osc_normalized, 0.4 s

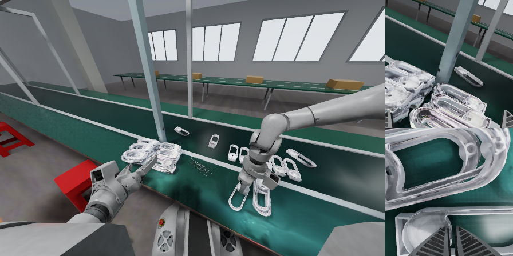R 177 -232 26, 0 1 -100, -74 67 0, 7. L 215 256 207, 94 -2 -35, 10 -95 30, 119. Base. Camera -117 26 611, 84 0 -55, 0 -100 0

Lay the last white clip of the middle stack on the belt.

[-0.003, -0.005, -0.003, -0.004, -0.001, 0.008, 1.00, 0.000, 0.000, 0.000, 0.000, 0.000, 0.000, -0.97, 0.000, 0.000, 0.000]
